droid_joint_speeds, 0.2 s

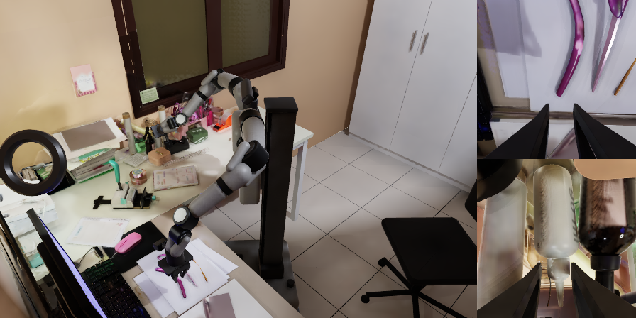R joints -74 63 -98 -94 -57 25 -53, 524 -432 108, 50 -62 -60, 78 63 0, 31. L joints -84 86 -103 -83 27 19 -52, 304 530 93, 0 0 -100, -76 -65 0, 24. Torso joints 530. Base. Camera 125 1309 1111, -3 -82 -56, -100 4 0

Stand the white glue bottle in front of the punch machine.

[0.00, 0.00, 0.00, 0.00, 0.02, -0.01, 0.02, 0.65, 0.00, 0.00, 0.00, 0.00, 0.00, 0.00, 0.00, 0.71, 0.000, 0.000, 0.000, 0.00]
